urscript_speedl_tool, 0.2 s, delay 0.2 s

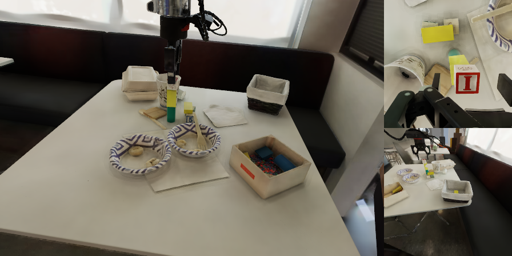R -39 243 659, 2 100 -1, -10 -1 -100, 75. Camera 397, 3 53 84, 100 -6 0

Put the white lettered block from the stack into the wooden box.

speedl(in_tool([0.000, 0.000, 0.000, 0.01, -0.01, -0.01]), a=5)
rq_move(156)
